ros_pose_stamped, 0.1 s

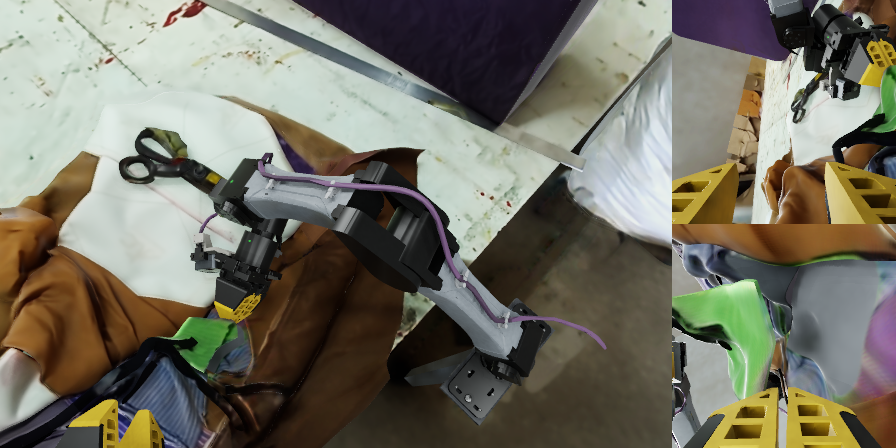R 346 41 98, -38 89 -26, -16 -34 -93, 1. L 293 175 265, 66 -72 -22, -36 -5 -93, 45. Camera 152 3 759, 26 -26 -93, -71 -71 0
right_pose: {position: {x: 0.3461, y: 0.0407, z: 0.0976}, orientation: {x: -0.792, y: -0.047, z: 0.204, w: 0.574}}
right_gripper: {position: 0.0012}
left_pose: {position: {x: 0.2928, y: 0.1750, z: 0.2646}, orientation: {x: -0.391, y: 0.674, z: -0.612, w: 0.134}}
left_gripper: {position: 0.0453}

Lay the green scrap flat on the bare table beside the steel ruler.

right_pose: {position: {x: 0.3564, y: 0.0286, z: 0.1156}, orientation: {x: -0.782, y: -0.062, z: 0.172, w: 0.595}}
right_gripper: {position: 0.0000}
left_gripper: {position: 0.0452}
